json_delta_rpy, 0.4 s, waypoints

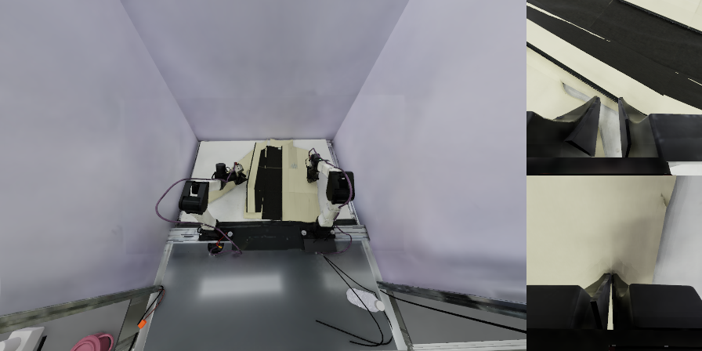R 352 -315 25, 25 -4 -97, -14 -99 1, 0. L 358 138 78, 39 -85 -34, -91 -42 3, 23. Camera -153 16 959, 51 0 -86, -1 -100 -1

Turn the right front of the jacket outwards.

{"right": {"position": {"x": 1.2, "y": 11.4, "z": 33.2}, "rotation": {"roll": -0.7, "pitch": -0.4, "yaw": -8.9}}, "left": {"position": {"x": -44.6, "y": 67.0, "z": -23.4}, "rotation": {"roll": 13.8, "pitch": 10.5, "yaw": 20.6}, "grip": 0.00}}
